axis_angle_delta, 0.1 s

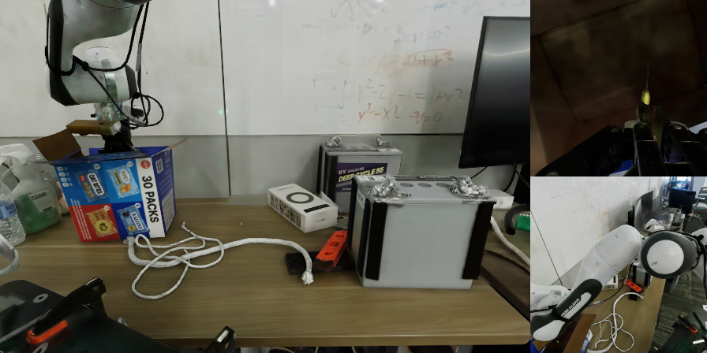R 534 476 153, 0 1 -100, -22 98 0, 12. Camera 11 -261 424, 84 43 -33, 45 -89 -2

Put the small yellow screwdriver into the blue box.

position: 0.3 0.5 0.0; rotation: -0.11 0.13 0.98 1.4; gripper: 0.0
